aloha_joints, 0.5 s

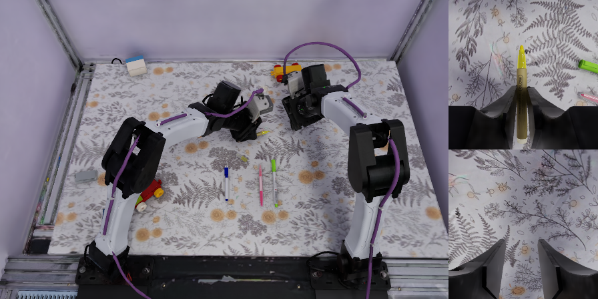R joints 11 114 82 -30 -7 -15, 442 -203 62, 44 22 -87, 47 -88 2, 38. L joints -36 126 90 -10 28 23, 407 -66 57, 23 -74 -64, -95 -32 3, 10. Camera -180 -15 978, 50 4 -87, 2 -100 -3
[-0.628, 2.201, 1.570, -0.183, 0.482, 0.408, 0.12, 0.189, 1.991, 1.437, -0.530, -0.126, -0.264, 0.44]

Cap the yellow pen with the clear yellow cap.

[-0.649, 1.909, 1.176, 0.008, 0.393, 0.151, 0.00, 0.322, 1.955, 1.376, -0.498, -0.112, -0.224, 0.45]
